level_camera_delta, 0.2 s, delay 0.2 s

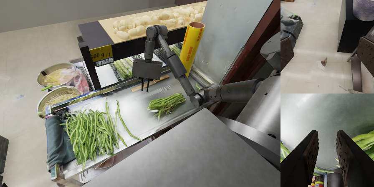R 26 554 526, -8 97 -24, 99 4 -16, 20. L -606 676 51, -45 61 66, 83 2 55, 78. Base. Head -32 49. Camera 661, 0 75 66, 100 0 0

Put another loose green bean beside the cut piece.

R331508372505500492501 L500500500500500500500 B500500500
